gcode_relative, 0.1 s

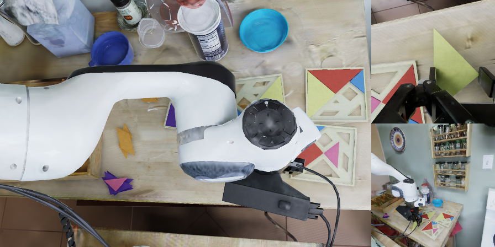R 298 -179 37, 3 4 -100, 19 98 5, 59. Camera 144 -205 856, 28 24 -93, 7 -97 -23

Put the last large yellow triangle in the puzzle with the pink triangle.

G91 G1 X-0.2 Y-4.3 Z0.3 A0.2 B0.2 C-4.0 S48.7
